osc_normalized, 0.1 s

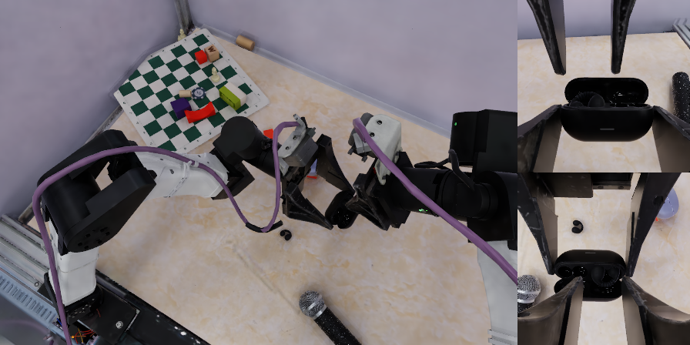R 375 -58 256, 4 72 -69, 100 -8 -2, 31. L 364 -40 210, -10 -99 12, -100 10 1, 69. Camera 142 -5 753, 35 19 -92, 49 -87 1

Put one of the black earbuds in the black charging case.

[0.001, 0.000, -0.005, 0.000, 0.000, 0.000, 0.30, 0.000, 0.000, 0.000, 0.000, 0.000, 0.000, 0.36]
